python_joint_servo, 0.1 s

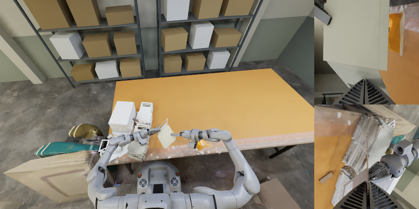R joints -72 -73 -3 -107 -46 66 13, 481 -142 315, 34 76 -56, -28 65 71, 1. L joints 56 41 37 -77 45 -52 -1, 574 -33 240, 35 -92 -16, -10 13 -99, 0. Camera -42 -29 1333, 64 0 -77, -3 -100 -3
right.servo_j([-1.251, -1.270, -0.056, -1.862, -0.805, 1.146, 0.234])
right.gripper.move(0.001)
left.servo_j([0.983, 0.723, 0.640, -1.341, 0.792, -0.902, -0.024])
left.gripper.move(0.000)

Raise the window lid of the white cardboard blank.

right.gripper.move(0.000)
left.servo_j([1.009, 0.721, 0.639, -1.374, 0.796, -0.869, -0.029])
